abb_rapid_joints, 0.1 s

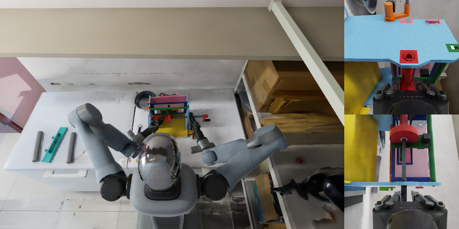R joints -132 -34 51 131 23 -39 70, 485 -159 171, 95 31 0, 0 -1 100, 25. L joints 126 60 -43 -125 155 -21 74, 479 28 168, 75 -67 0, 0 0 100, 33. Camera -174 -43 1177, 56 1 -83, 1 -100 -1
T_ROB_R: MoveAbsJ [-132.4,-34.4,50.5,131.1,22.8,-39.3,70.4], vmax, fine, tool0;
T_ROB_R: g_MoveTo 24.9;
T_ROB_L: MoveAbsJ [125.6,60.3,-42.7,-124.6,154.6,-20.9,74.4], vmax, fine, tool0;
T_ROB_L: g_MoveTo 32.7;

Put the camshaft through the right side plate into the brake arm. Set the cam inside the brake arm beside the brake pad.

T_ROB_R: MoveAbsJ [-132.1,-34.1,49.9,131.4,22.6,-39.4,70.3], vmax, fine, tool0;
T_ROB_R: g_MoveTo 25.8;
T_ROB_L: MoveAbsJ [125.3,60.0,-41.9,-125.3,155.0,-21.0,74.9], vmax, fine, tool0;
T_ROB_L: g_MoveTo 33.6;
